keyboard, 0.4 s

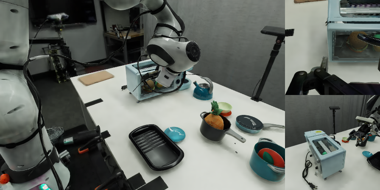R 40 348 789, -36 57 73, 89 -1 45, 84. Camera 554, -2 50 87, 100 4 0

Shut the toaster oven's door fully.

> x1
